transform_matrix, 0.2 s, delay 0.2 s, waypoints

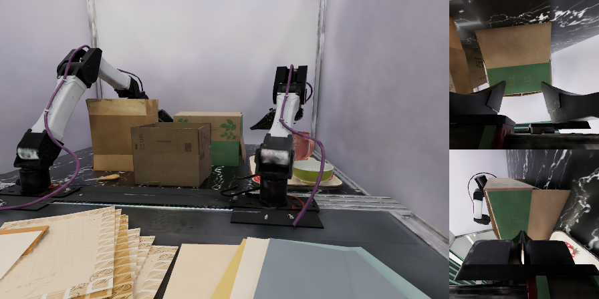R 462 -255 131, 17 92 -35, 4 -36 -93, 0. L 456 100 137, 7 -76 -64, 100 1 9, 85. Camera -557 -257 250, 97 12 -20, 12 -99 0
right matrix: 0.984 0.044 0.171 0.462 -0.144 -0.361 0.921 -0.255 0.102 -0.931 -0.349 0.131; gripper: 0.000
left matrix: 0.067 0.996 0.067 0.456 0.646 0.008 -0.764 0.100 -0.761 0.094 -0.642 0.137; gripper: 0.085

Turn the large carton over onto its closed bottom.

right matrix: 0.989 0.003 0.148 0.456 -0.140 -0.292 0.946 -0.236 0.046 -0.957 -0.288 0.129
left matrix: -0.024 1.000 0.012 0.444 0.605 0.023 -0.796 0.081 -0.796 -0.012 -0.605 0.129; gripper: 0.086
